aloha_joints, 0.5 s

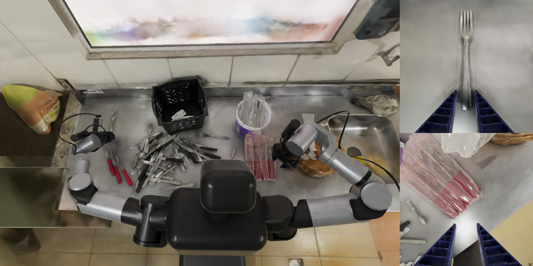R joints -76 -107 55 -129 -114 85 1, 240 -300 182, 0 1 -100, -71 -70 0, 35. L joints -32 87 -49 -64 119 30 118, 462 577 19, 61 0 -79, 1 -100 0, 30. Camera -46 38 1219, 39 2 -92, 0 -100 -2
[-0.567, 1.515, -0.856, -1.115, 2.070, 0.529, 2.051, 0.29, -1.335, -1.865, 0.958, -2.255, -1.983, 1.486, 0.017, 0.34]

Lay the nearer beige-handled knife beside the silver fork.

[-0.669, 1.810, -0.952, -1.614, 1.777, 0.567, 1.424, 0.29, -1.335, -1.865, 0.958, -2.255, -1.983, 1.486, 0.017, 0.34]
